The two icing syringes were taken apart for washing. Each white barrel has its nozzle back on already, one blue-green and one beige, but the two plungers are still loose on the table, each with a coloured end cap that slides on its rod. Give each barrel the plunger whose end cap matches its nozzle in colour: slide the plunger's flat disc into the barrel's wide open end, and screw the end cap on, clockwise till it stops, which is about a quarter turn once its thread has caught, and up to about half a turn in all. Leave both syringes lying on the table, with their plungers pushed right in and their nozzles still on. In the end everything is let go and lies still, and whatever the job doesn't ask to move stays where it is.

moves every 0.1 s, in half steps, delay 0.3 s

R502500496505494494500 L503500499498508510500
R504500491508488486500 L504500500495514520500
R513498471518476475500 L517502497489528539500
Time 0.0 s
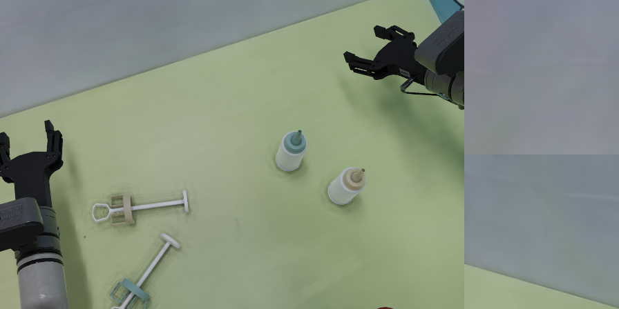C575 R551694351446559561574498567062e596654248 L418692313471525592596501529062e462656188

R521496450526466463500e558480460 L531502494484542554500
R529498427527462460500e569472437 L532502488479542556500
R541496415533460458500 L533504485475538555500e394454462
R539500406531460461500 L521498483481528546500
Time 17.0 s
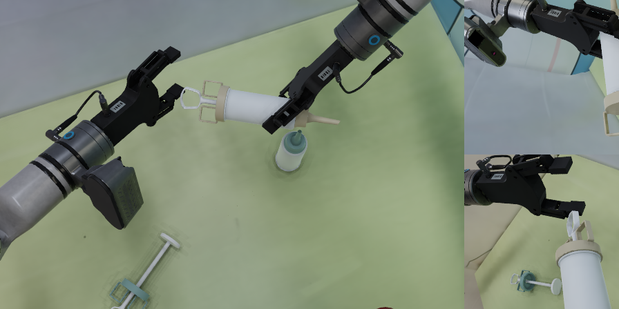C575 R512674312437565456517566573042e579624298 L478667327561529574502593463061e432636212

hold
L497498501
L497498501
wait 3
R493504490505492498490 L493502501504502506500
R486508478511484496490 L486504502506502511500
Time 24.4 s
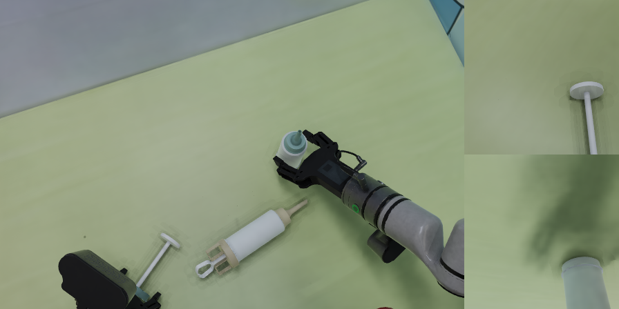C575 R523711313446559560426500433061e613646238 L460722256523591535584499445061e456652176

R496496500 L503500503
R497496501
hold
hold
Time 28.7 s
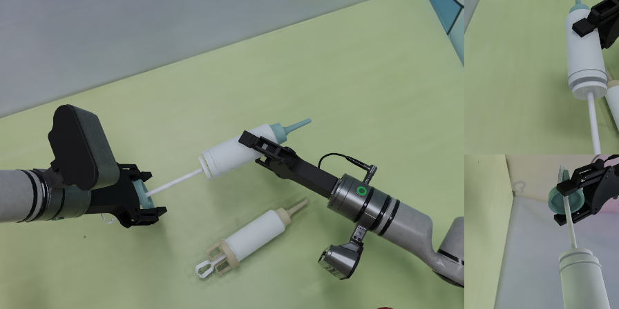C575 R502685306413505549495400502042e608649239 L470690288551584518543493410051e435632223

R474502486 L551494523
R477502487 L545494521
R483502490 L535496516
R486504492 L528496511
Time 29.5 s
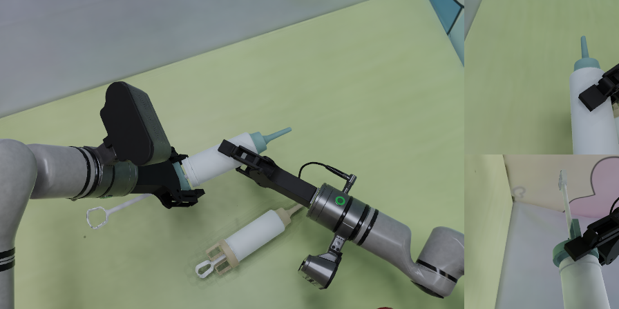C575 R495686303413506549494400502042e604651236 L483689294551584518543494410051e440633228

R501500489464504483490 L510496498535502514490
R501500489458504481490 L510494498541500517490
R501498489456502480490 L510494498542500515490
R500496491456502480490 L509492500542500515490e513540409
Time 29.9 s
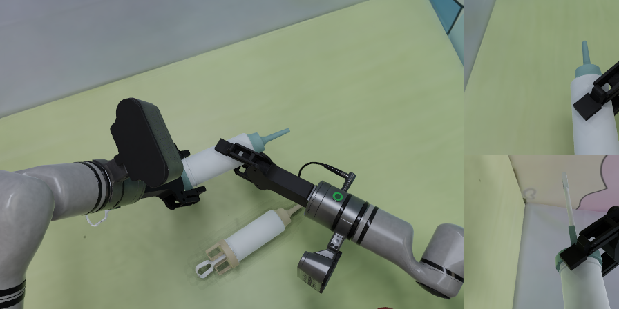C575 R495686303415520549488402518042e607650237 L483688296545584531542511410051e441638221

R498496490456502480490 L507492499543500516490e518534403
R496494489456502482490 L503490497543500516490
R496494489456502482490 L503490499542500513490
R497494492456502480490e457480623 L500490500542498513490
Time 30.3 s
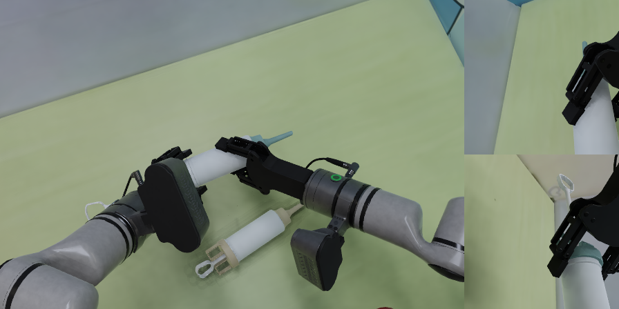C575 R496686302422547541476417550042e609649246 L484687296533576556536545418051e443647203

R497492492458502481490e457466623 L499490497543496516490
R497490492460500482490 L499488497544498514490
R499492493457500483490 L498488499544498514490e530484421
R498492490455502484490 L496486498544498514490
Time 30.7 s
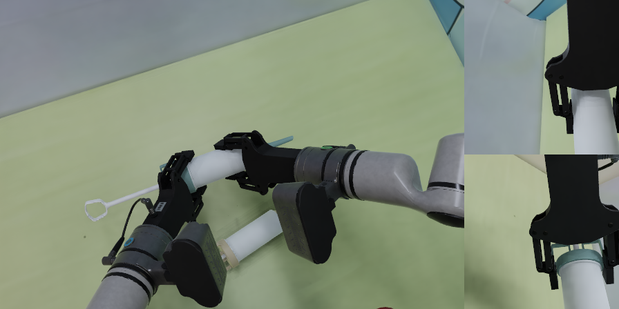C575 R496685300431568523469443576042e601647267 L484685296526557578527573437051e451652182

R498492490455502484490 L495486496544500514490
R500490491455502484490 L495484496545500516490
R500490491455502484490 L497482497545500516490
R502490492455502484490 L498484499546500515490
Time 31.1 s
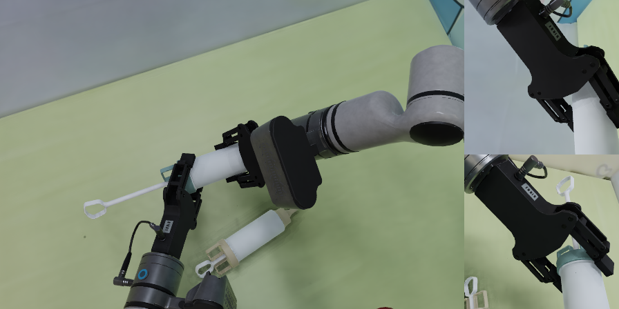C575 R496684298441580499466476591042e592639285 L484683296520532592517592464051e458650167

R503490493457504483490 L500482500546502515490e483516552
R505490494459504483490 L502482501544502514490e481518570
R500490496469502490509 L498480504533500509490
R502494496481500493500 L503480503522500506490
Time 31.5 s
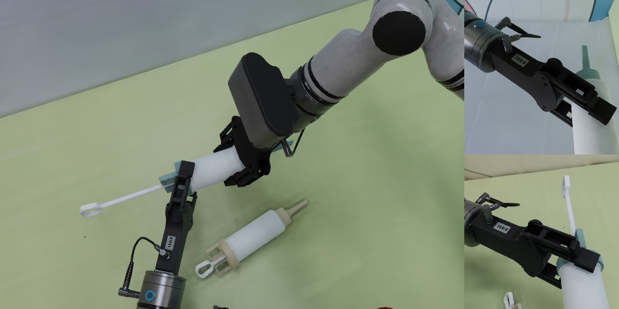C575 R496683296450582472468513594042e581631294 L484681294519503598505600496051e459651169

R504498495491500496500 L503484503513500501490
L503488503e494500513
R503500497 L504490502e493498506
R502500496 L504488502
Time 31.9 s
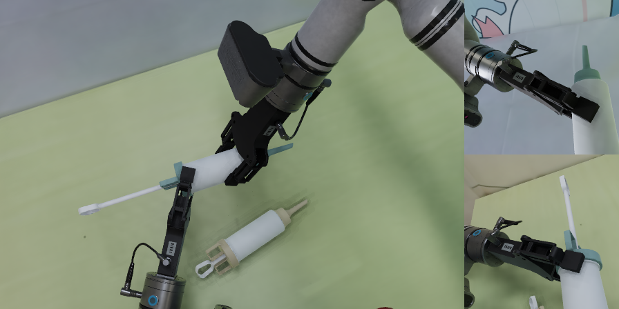C575 R496682296454578458471532590042e574625298 L483680294520486597498599515051e457653179

R502500496 L504490502
L504490502
L504490502
L502492501
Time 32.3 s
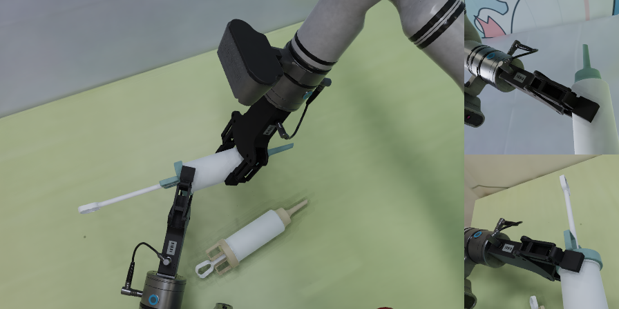C575 R496682296455578457472533590042e573625298 L483680295520485597498599516051e457654180

L502492501
L502492501
L502494501
L502494501
L502494501
L502496501
L502496501
hold
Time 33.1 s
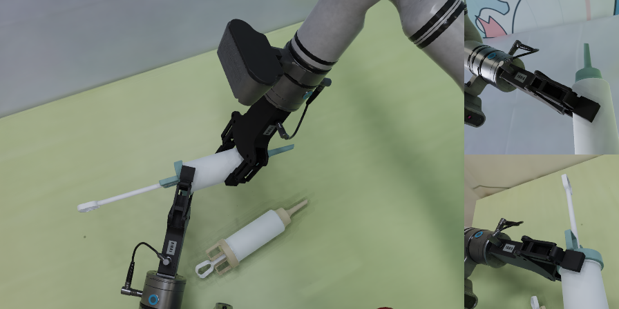C575 R496681295455578457471533590043e573625298 L483680295520485597498599516051e457654180

hold
hold
hold
R500502500501500498490 L501500498500500500514
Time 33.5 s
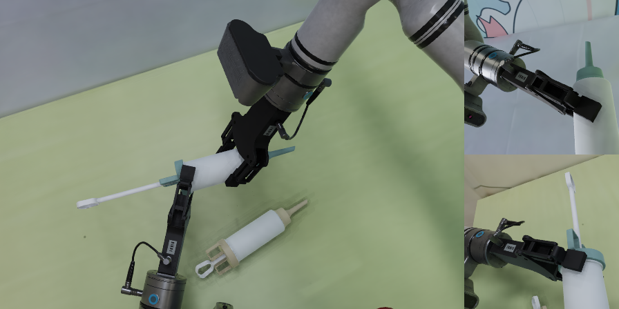C575 R497681295455578457471533590043e573625298 L483679295520484597498599516051e457654180

L501500498500500500512
R501502503 L502504486497500501509
R502502505 L499522473495500502500
R509502509 L476522461e479488479
R517500510 L457518454494498504500
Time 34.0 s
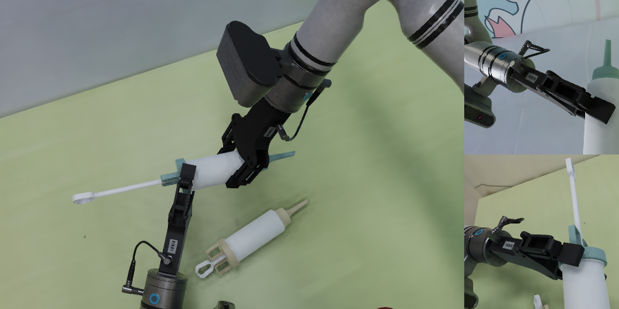C575 R497681295456578456471534590042e573625298 L484676294520482596499598519061e457653180

R529500513 L423508458494496504500
R539500516 L406502461495498502500
R539498516 L399502462493498506500
R539498516 L400498463493498506500
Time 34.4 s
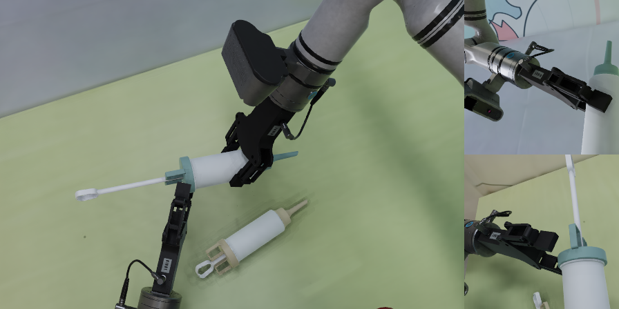C575 R499682295456578456471533590042e575625298 L481676287521481596500598519062e453651176

R535498514 L408498475494498504500
R532498512 L414498487496498505500
R516498508 L442502511495496506500
R505498504 L466506531495496506500
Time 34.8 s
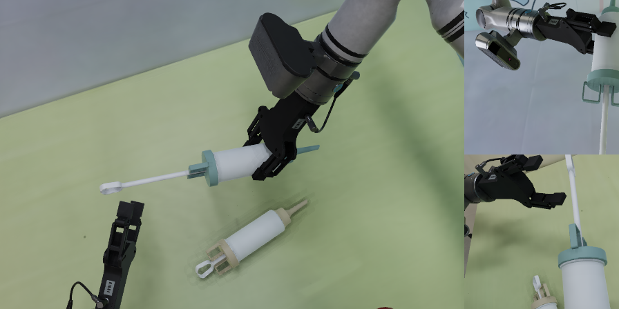C575 R507682298456578456471533590042e580625298 L463672281521482596501598519062e443644171

R494498499 L499510530
R486498498 L516512523
R478498496 L534514518
R478498496 L538516513
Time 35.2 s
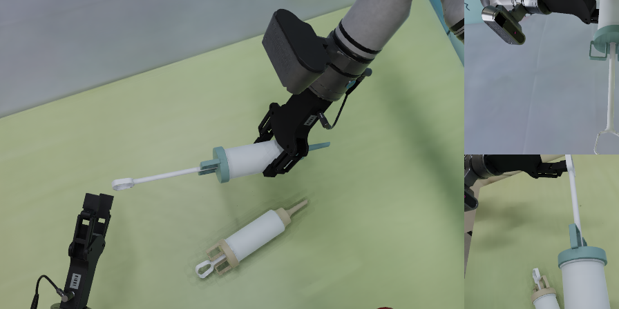C575 R510682299456578457471534590042e582625298 L455669284521482596499598519062e439642173

R478500496 L539518511494498499500
R478500496 L537520510494498499500
R479498497 L529520509495498502500
R485498500 L522518506495498502500
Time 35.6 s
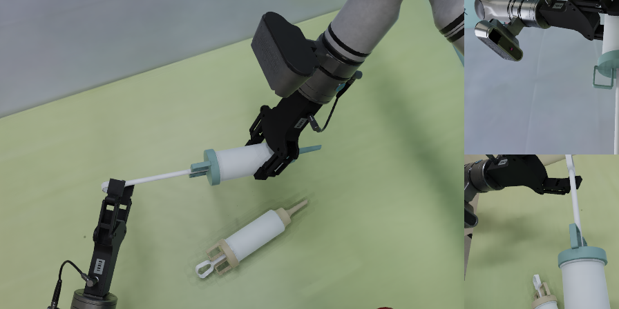C575 R506681298456578456471534590042e580625298 L463668288521482596499598519062e441644174

R491500500 L510518502495498502500
R493500501 L504520502493498501500
R495500502 L497520501493498501500
L492520498
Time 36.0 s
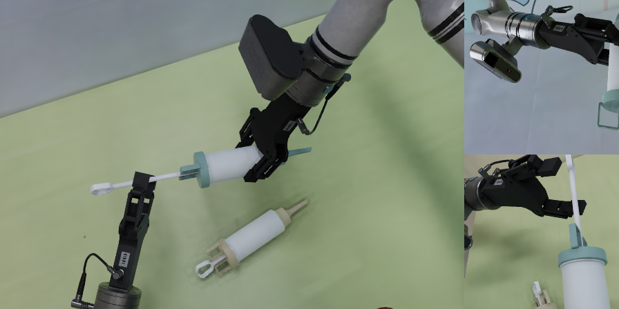C575 R503681297456578456471534590042e578625298 L470668290521481596499598519062e444646174

R503500503 L482520492
R508500506 L471520487
R506500505 L474522490495498502500
R503498503 L483522494495498502500
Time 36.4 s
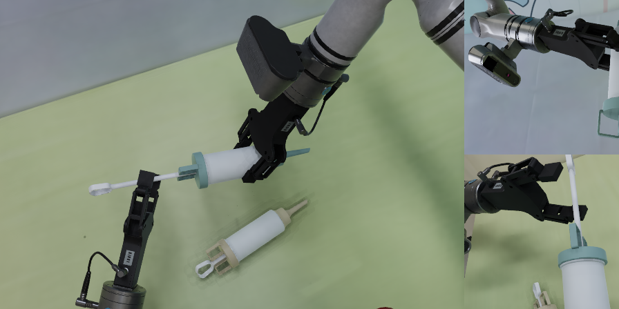C575 R503681297456578456471534590042e577625298 L471668290521482596499598519062e445646174

L490518498497498503500
R501498503 L490518498496498505500
R501498503 L492518498494498504500
R501498503 L491518500495498502500
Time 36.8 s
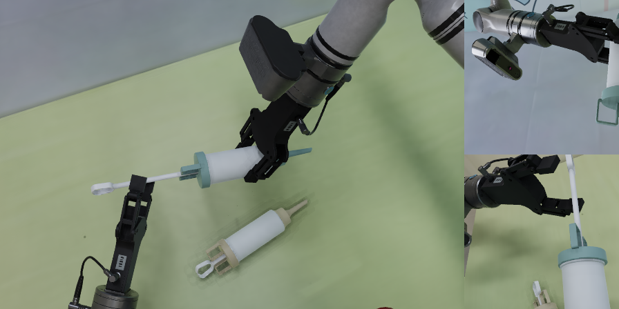C575 R503682297456578456471533590042e578625298 L469668289521482596500598519062e444646173

R501500503 L492514498
L494508499
hold
hold
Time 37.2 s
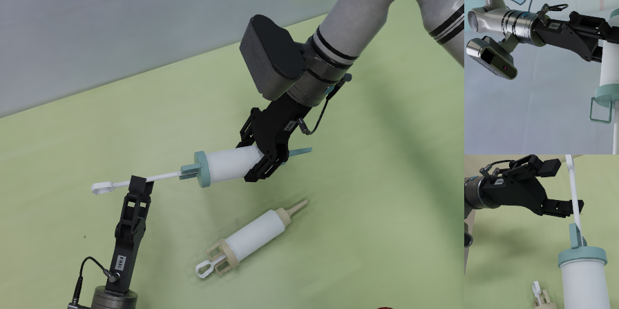C575 R503681297456578457471533590042e578625298 L468670289521483596499598517062e444646173

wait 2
L500504491
L497504483
L488502468500500504500
L477500459
L454490461501498512500
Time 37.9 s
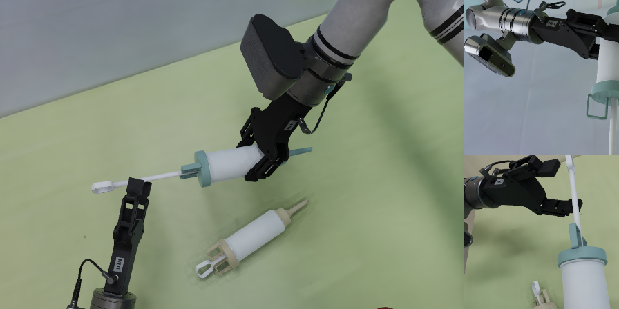C575 R503681297455578457471533590042e578625298 L468671288520483597499599517062e444645172

L435478470503496517500
L424472474504496520500
L423470476504498520500
L440476492504498515500
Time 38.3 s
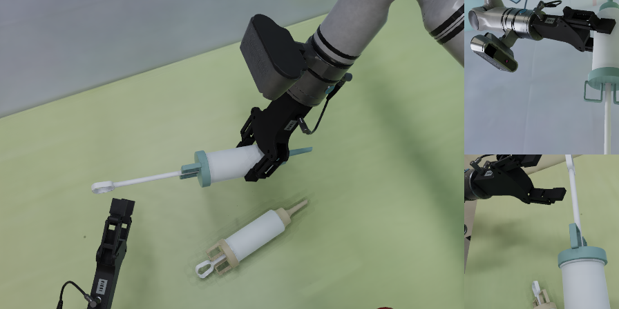C575 R503681297456578457471533590042e578625298 L461669281519484597493598518062e441642168

L458480509502498510500
L485484528
L497488540
L505490533
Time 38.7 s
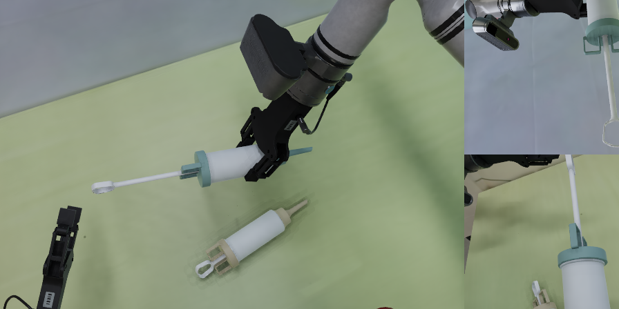C575 R503681297456578457471533590042e578625298 L447664278519483597481596520062e435636167

L505492522
L503498512
L504498506
hold
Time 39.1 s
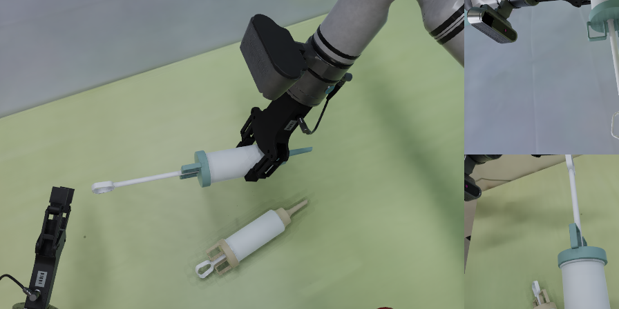C575 R503681297456578457471533590042e578625298 L445662284518484597480596520062e434636169

hold
L506500505
L510500507
L520498509
L527500513
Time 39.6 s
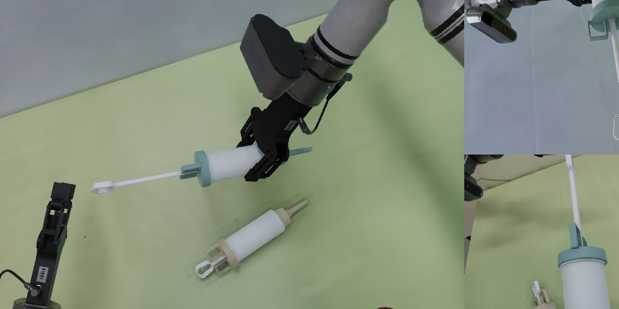C575 R503681297456578457471533590042e578625298 L446662285519483597480596520062e434636170

L538504513
L546508510
L557510511
L567510513
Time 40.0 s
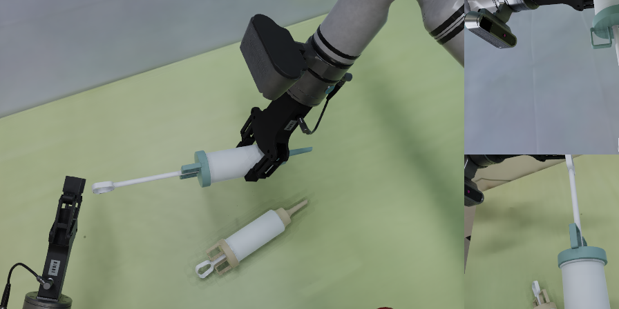C575 R503681297456578457471533590042e578625298 L450662287519483597479596521062e435638170

L571510513
L571510513
L560508512
L550506510
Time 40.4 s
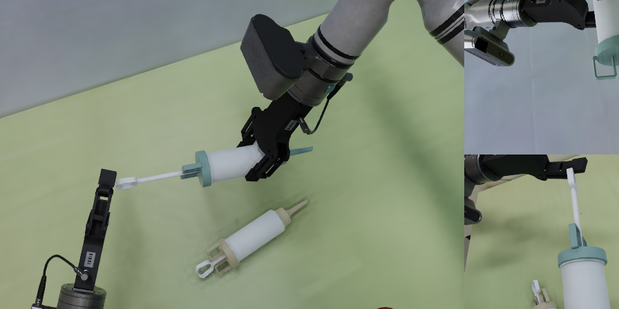C575 R504682297456579457471533590042e578625298 L460664290518483597479596520062e440642171

L533504504
L523502502
L513502501
L509502500
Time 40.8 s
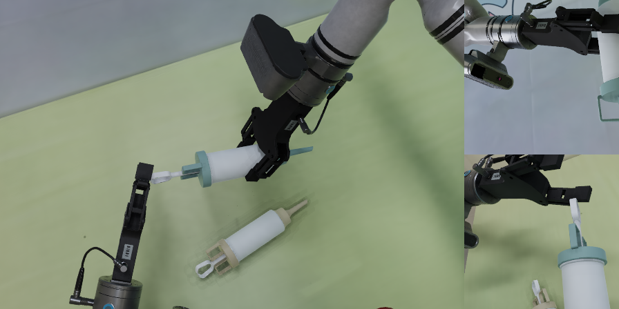C575 R504682297456578457471533590042e578625298 L470665292518483597480596520062e446646171

L492498494
L477496487
L483498490
L495498497
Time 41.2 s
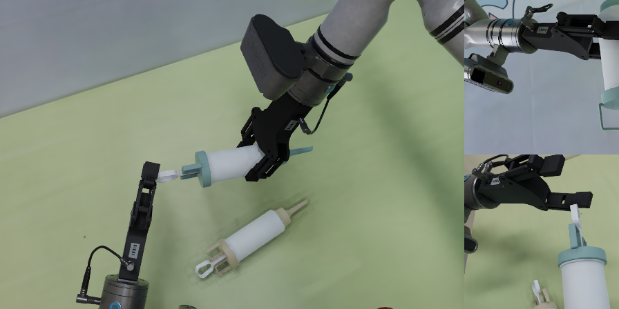C575 R503682297455578457471533590042e578625298 L471665292518483597480596520062e447647172

hold
hold
hold
hold
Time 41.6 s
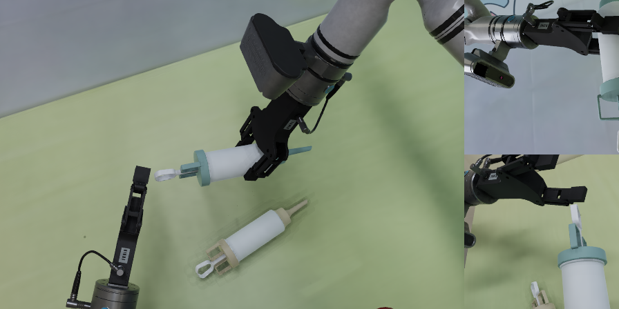C575 R503681297455578457472533590042e578626298 L469665291518483597480596520062e445645171

hold
R499514502504498502490 L500500500
R499530502505498503490 L498498499
R498566504513496501490 L496496498
R497594507519494502490 L496496500
R496608509526492501490 L494496499
R495612511532490502490 L494494499
R495604506530490503490 L494494499
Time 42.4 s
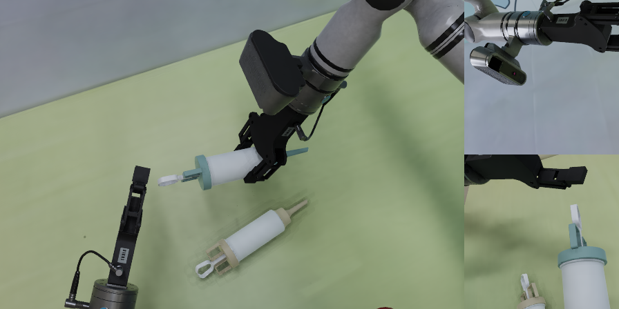C575 R503691298455581462468526591042e579629295 L469664291519483597480596521062e444645171

R496598505524492500490 L494496499
R497572503515494500490 L492496498
R498550499 L492496498
R500528500 L494498499
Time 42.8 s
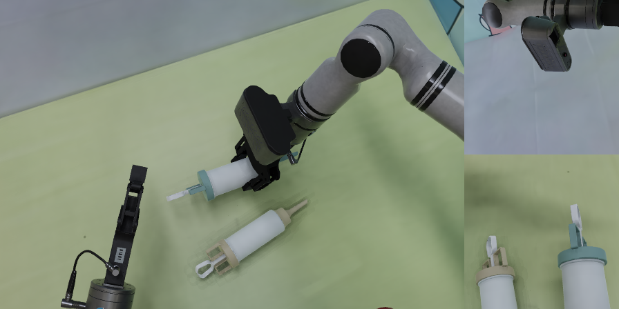C575 R502713301457587477461505592042e580638288 L468663291519483597480596521062e444644170

R499516497 L494500499
R498506499500500500521 L496500498
R500504500500500500521
R499502502502500501515
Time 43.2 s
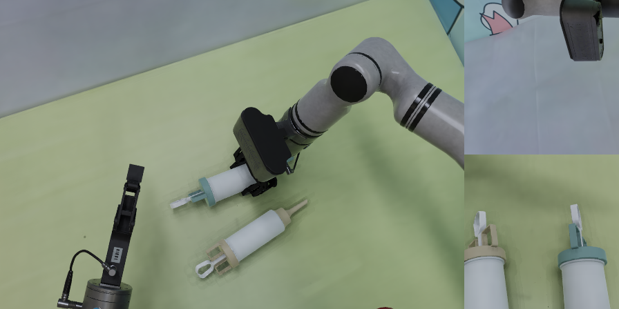C575 R502722301457588480459501591042e579641285 L467662291519483597480596521062e443644170

L496502498
hold
hold
hold
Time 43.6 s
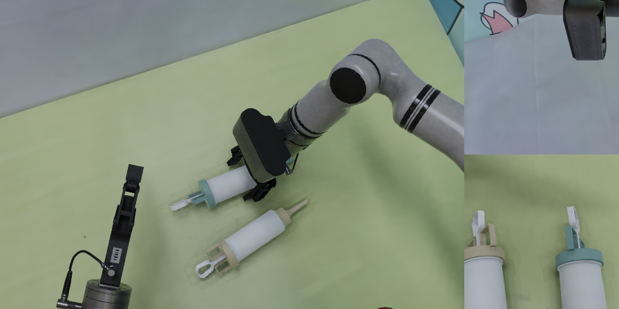C575 R502723301457588480459501591061e578641285 L467662291519483597480596521062e443644170

hold
hold
hold
hold
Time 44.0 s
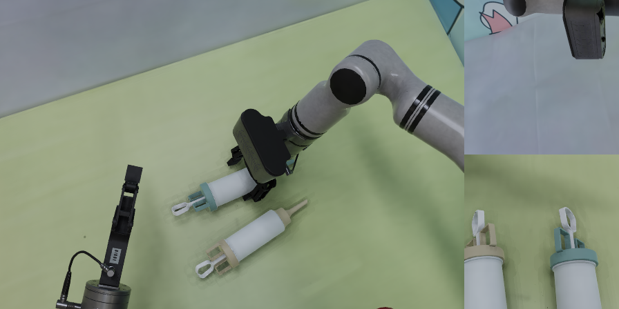C575 R502723301457588480459501591061e579641285 L467662291519483597480596521062e443644170

R502492501 L499498502
R504486502 L497498501
R509472504 L496494500
R511460505 L494492499
R514452508 L494490499
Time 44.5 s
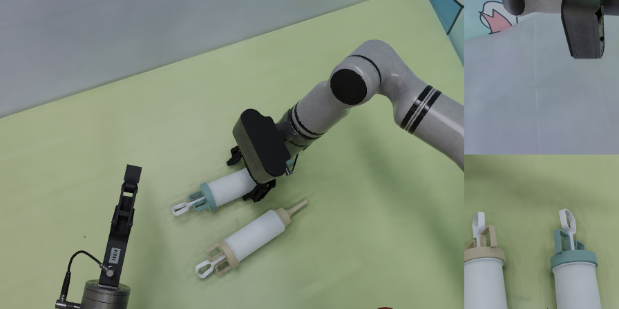C575 R502722301457588480459501591061e579641285 L467662291519483597480596520062e443643169

R518448508 L494490499
R517444510 L494492499
R517442510 L494494499
R514456508 L496494498
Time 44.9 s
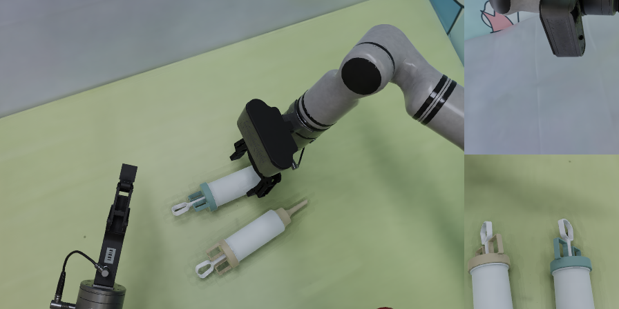C575 R504714301457588480459501591061e582639287 L465660290519483597480596521062e442642169

R508470506 L496496498
R505486503
R501494503
hold
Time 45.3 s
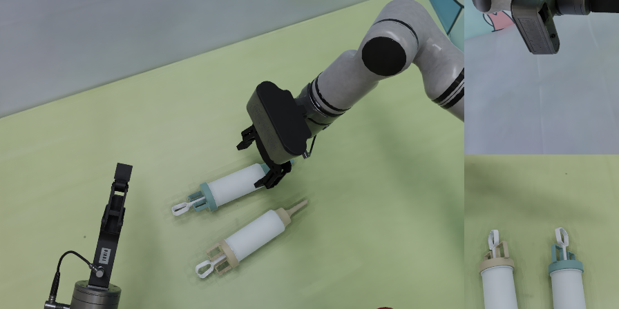C575 R506704303457588480459501591061e585636290 L464659290519483597480596521062e441642168

hold
hold
hold
hold
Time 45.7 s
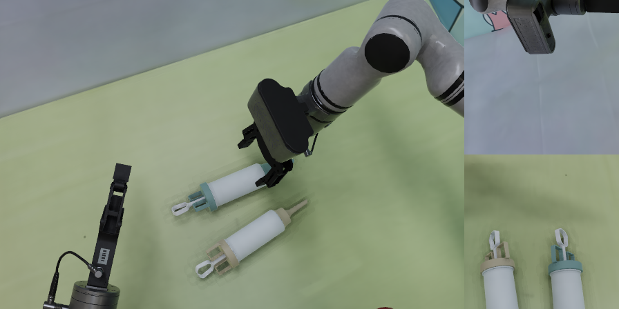C575 R506703303457588480459501591061e585635290 L464659290519483597480596521062e441641168

hold
hold
hold
hold
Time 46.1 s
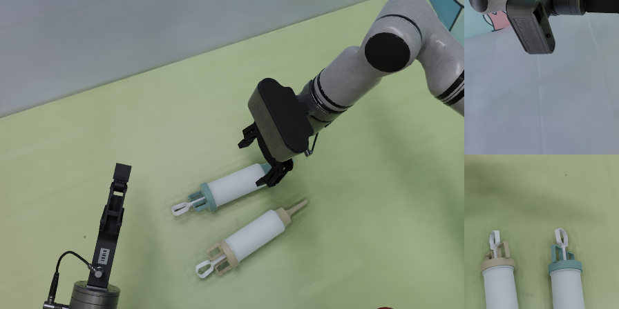C575 R507703303457588480459501591061e585635290 L464659290519483597480596521062e441641168

hold
hold
hold
hold
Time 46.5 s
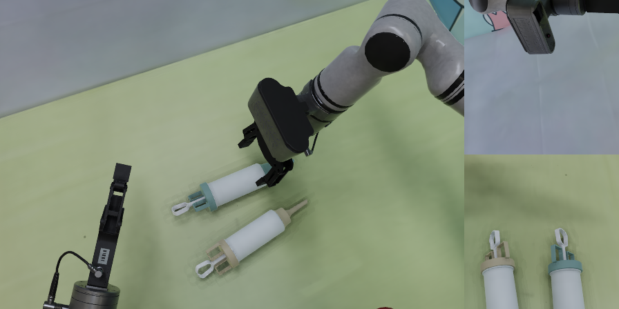C575 R507702303457588480459501591061e585635290 L464659290519483597480596521062e441641168

hold
